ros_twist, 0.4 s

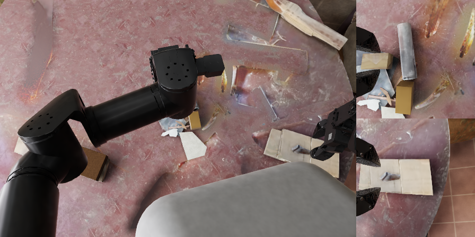R 305 -315 105, 0 0 -100, -95 30 0, 39. L 460 63 32, 0 0 -100, -98 -18 0, 30. Camera 139 49 854, 31 0 -95, -1 -100 0

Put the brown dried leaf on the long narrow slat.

right_twist: {linear: {x: 0.031, y: 0.055, z: -0.002}, angular: {x: 0.01, y: -0.02, z: -0.09}}
right_gripper: {position: 0.040}
left_twist: {linear: {x: 0.000, y: 0.000, z: 0.000}, angular: {x: 0.00, y: 0.00, z: 0.00}}
left_gripper: {position: 0.000}
